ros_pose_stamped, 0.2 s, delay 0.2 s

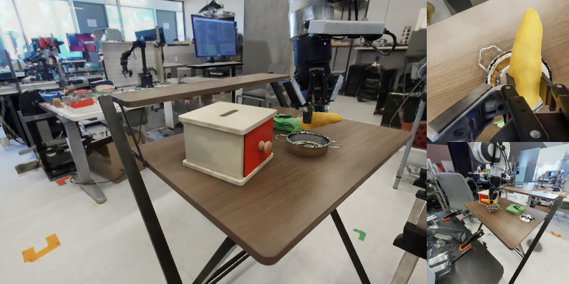R 564 58 85, -23 12 -97, 41 91 2, 30. Camera 354 550 235, 69 -62 -38, -68 -73 -3
pose: {position: {x: 0.5640, y: 0.0585, z: 0.0846}, orientation: {x: -0.209, y: -0.969, z: -0.036, w: 0.127}}
gripper: {position: 0.0301}

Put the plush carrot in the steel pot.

pose: {position: {x: 0.5687, y: 0.0560, z: 0.0786}, orientation: {x: -0.224, y: -0.964, z: -0.030, w: 0.137}}
gripper: {position: 0.0000}
